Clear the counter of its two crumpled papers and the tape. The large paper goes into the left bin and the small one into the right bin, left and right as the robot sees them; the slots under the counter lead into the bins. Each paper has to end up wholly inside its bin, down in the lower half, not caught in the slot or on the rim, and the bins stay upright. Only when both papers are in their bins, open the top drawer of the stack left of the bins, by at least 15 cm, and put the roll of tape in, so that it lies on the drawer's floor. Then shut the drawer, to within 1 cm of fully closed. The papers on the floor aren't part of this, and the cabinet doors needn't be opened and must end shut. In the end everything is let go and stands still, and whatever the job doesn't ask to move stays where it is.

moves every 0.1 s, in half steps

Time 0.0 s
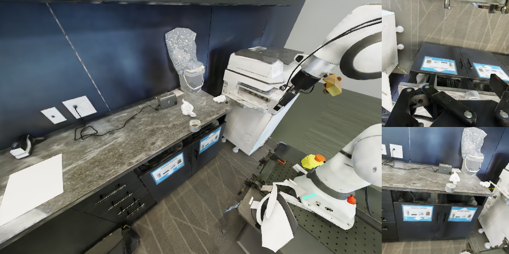C544 R600584370484598514432499426088e677513261

R493510527500510504500
R487522554501522506500
R483530574500530509500
R482538587498534510500
R483540593496538511500
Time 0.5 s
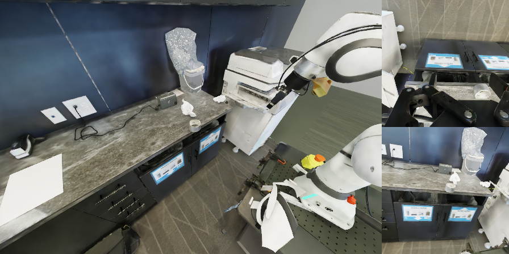C544 R597588378481597518424497435088e673508266

R481534590496536511500
R481532594496538511500
R478530598496540511500
R480528592498538510500
R481530594498538510500
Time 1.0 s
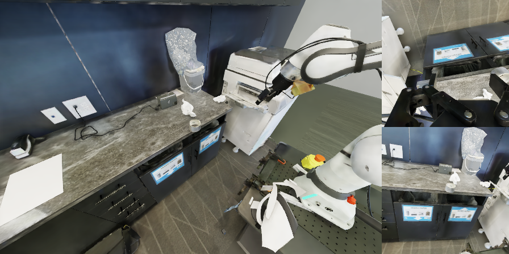C544 R594594393479596521412491454088e662499279

R480532597497538512500
R482530591497536512500
R482532596499538512500
R482534600498540510500
R481532594498536510500
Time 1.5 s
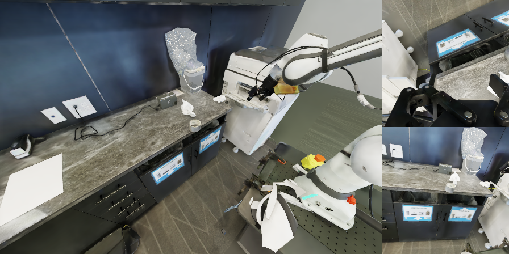C544 R590600408478594525405484474088e652495294

R480532597498536510500
R479534599499538512500
R480532597499538512500
R481534599499538512500
R481534603499538512500
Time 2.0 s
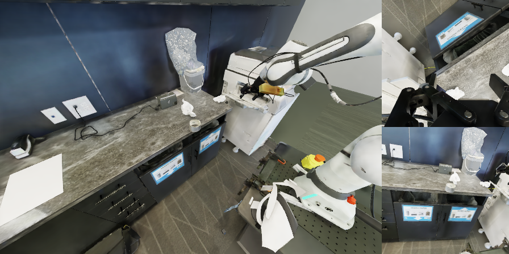C544 R586607424478593529403478495088e641494309

R482532600500536511500
R481534603500538511500
R481534603499538512500
R481532599499538512500
R480534601499538512500
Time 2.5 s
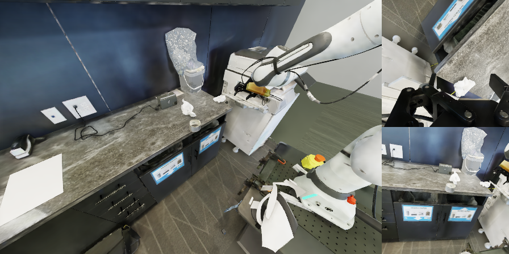C544 R583613439479592533405472517088e632498323

R479534604501540513500
R480532597501536513500
R481532599501538513500
R480534601501538513500
R480530597500536511500
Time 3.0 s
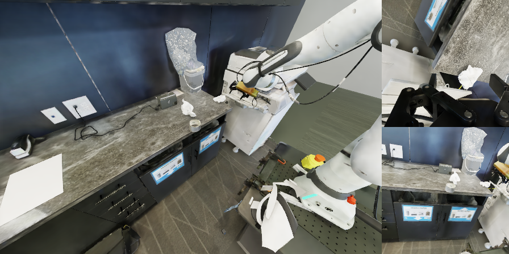C544 R580619455481591538413466537088e623504336

R478532598501538513500
R475532601501538513500
R475530595501536513500
R474530597501536513500
R474530597501536513500
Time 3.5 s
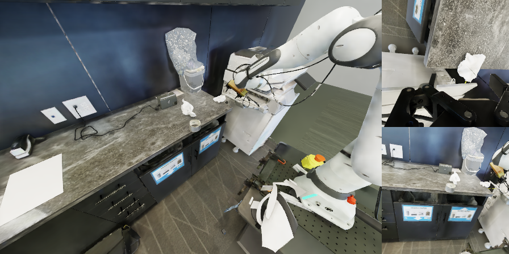C544 R577625470483589542426461555088e616513346

R474528593500536511500
R479520571501526508500
R481518559499522507500
R484514551499520507500
R486510548499518507500
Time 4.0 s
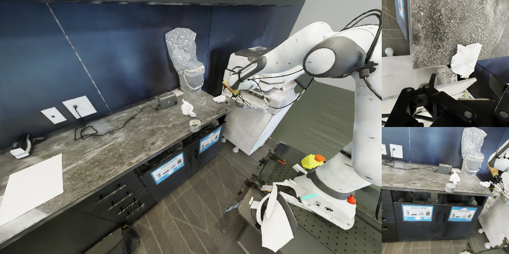C544 R574630482486588545437457565088e610522353

R488508541498516505500
R487508534498514505500
R489506529498514505500
R489506525498512505500
R491504524495512504500
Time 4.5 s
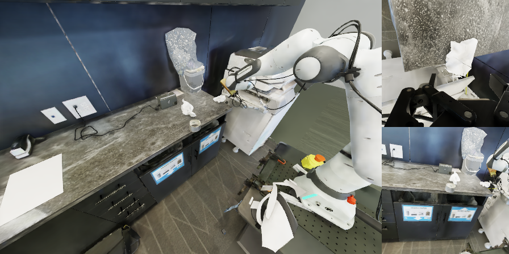C544 R573632487487588546443455569088e607527356

R492504521495510504500
R492502521497510503500
R493500514497508503500
R495500509497506503500
R495498504
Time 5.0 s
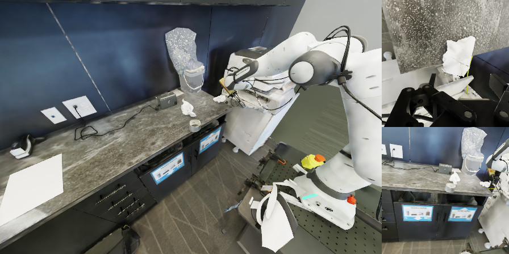C544 R572633490488588546445455571088e606530358

R496496502
R498496501
R498496501
hold
hold
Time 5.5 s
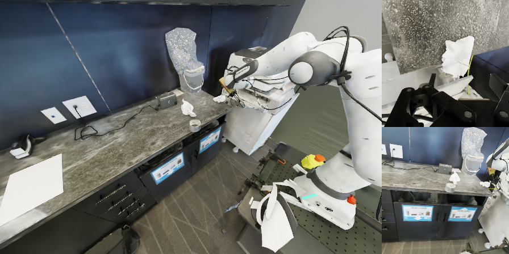C544 R572632490488588546447455572088e606530358

hold
hold
hold
hold
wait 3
R495528509
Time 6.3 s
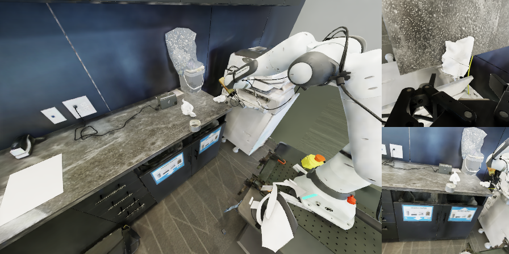C544 R572633490488588545447456572088e605531358

R491556519
R488574527
R489566529
R489558534
R490546537
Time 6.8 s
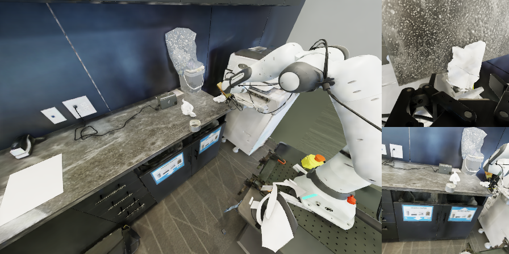C544 R570644492489589544446458573088e603538362

R492538536
R492528532
R493524527
R493520523
R492518521
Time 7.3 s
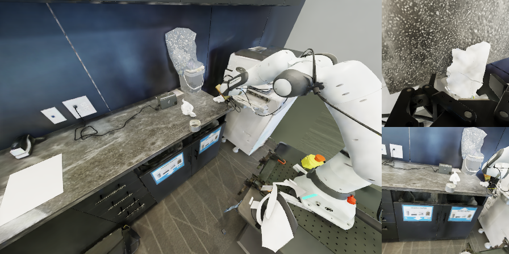C544 R570649496489589544446457573088e602545365

R494516520
R496516520
R496518520
R497514517
R498510514
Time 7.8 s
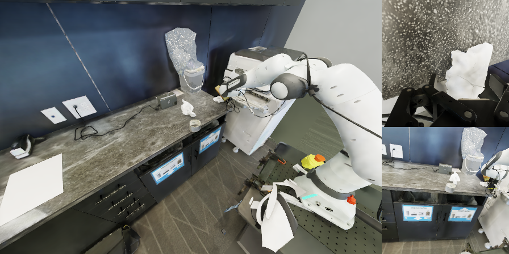C544 R569652498489589545446457572088e602548366

R498506510
R499502507
R499500507
R499500507
R501500506
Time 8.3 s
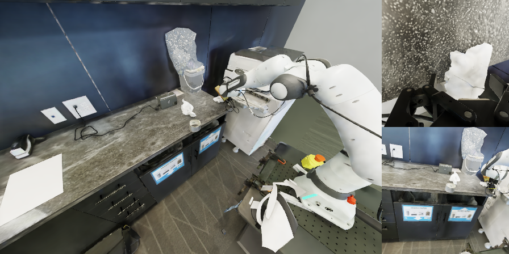C544 R569653498488589545447456573088e603549367

R502500504
hold
hold
hold
hold
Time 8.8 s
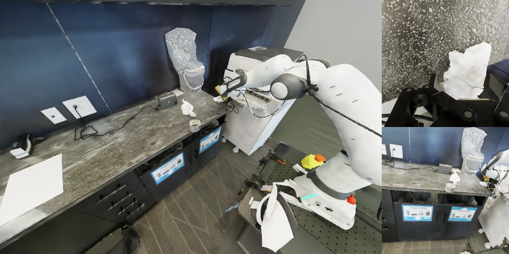C544 R568653499487588545448455573088e604549367

hold
hold
hold
hold
hold
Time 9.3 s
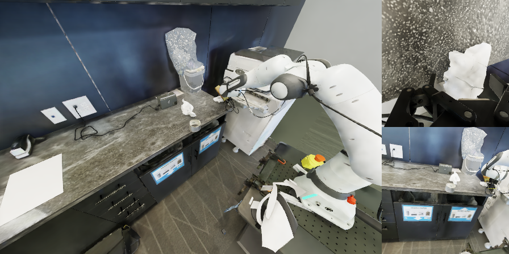C544 R568653499487588545447455572088e604549367

hold
hold
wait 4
R502500499499500498460
R502500499499500498460
R502500499499500498460
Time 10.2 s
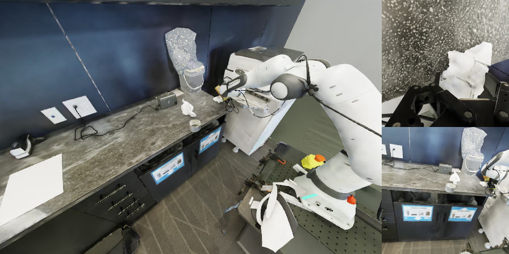C544 R568653499487588546447455572070e604549367

R502500499499500498461
R502500499500500500471
R500504496500500500476
R500510491497500499485
R500514489
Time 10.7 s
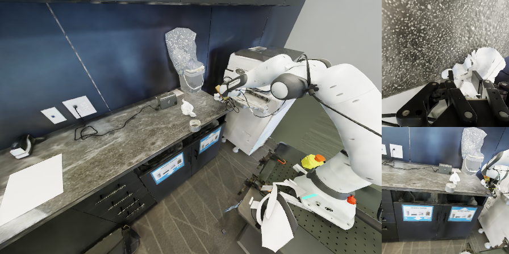C544 R569652499488588546447455571036e604549367

R499508494
R498504496
R500504496
hold
hold
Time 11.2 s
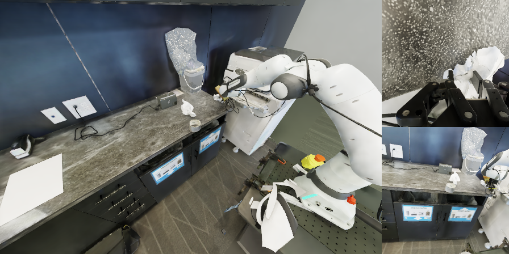C544 R569652499488588546446455572036e603549367

hold
hold
hold
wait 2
R490490487
R478478475
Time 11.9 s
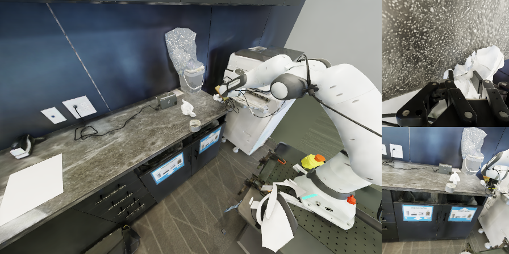C544 R568652498488588546446456572036e603548367

R468466462
R462454454
R466432443
R474414437
R482394425
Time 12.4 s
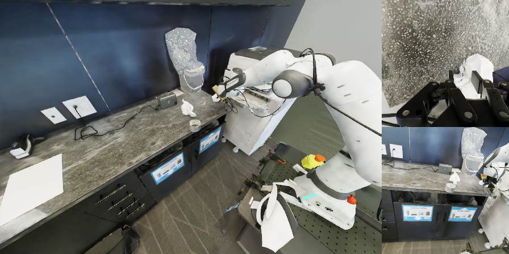C544 R561647491488589545445457572036e599542361

R488384415
R496408432
R500436452
R505462472
R508478488
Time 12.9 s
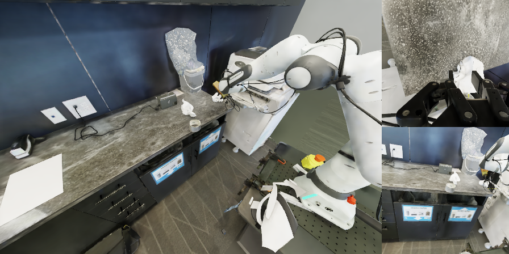C544 R560636481488589544445457572036e599530353

R505480496
R498478501
R495476502506502504500
R495480502
R496490502
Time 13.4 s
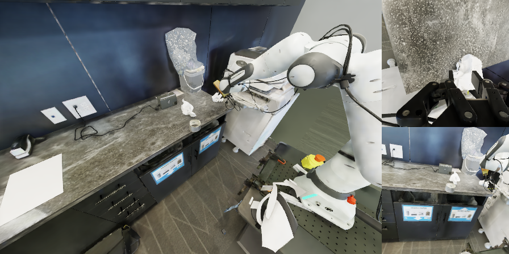C544 R560634481488588545447456572036e600528352

hold
hold
hold
hold
hold
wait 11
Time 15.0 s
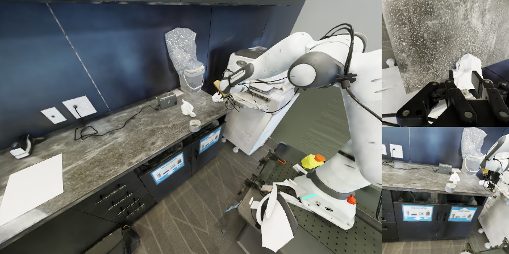C544 R561634481488588546447455572036e600528352

R499498518494520511540
R501494532489542525540
R503492545483558536540
R503492551481566541540
R503492556480570544531
